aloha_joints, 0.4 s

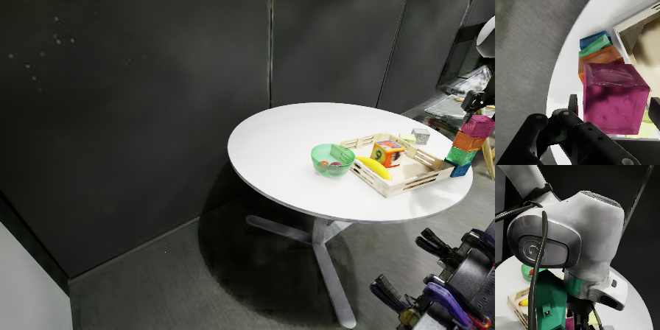R joints -17 17 -36 -125 19 146 -20, 360 -475 200, 11 -11 -99, 72 69 0, 74. Camera 198 525 542, 69 -46 -56, -57 -82 -4
[-0.305, 0.294, -0.623, -2.186, 0.339, 2.556, -0.342, 0.84]

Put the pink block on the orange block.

[-0.254, 0.171, -0.687, -2.156, 0.193, 2.432, -0.236, 0.84]
